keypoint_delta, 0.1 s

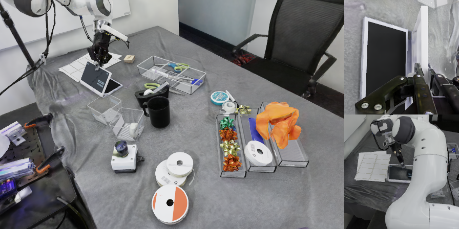R -379 518 910, -10 67 -73, -50 -67 -55, 11. Camera 611, -4 68 74, 100 6 0

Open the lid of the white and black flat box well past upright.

R495485488505505508514522518
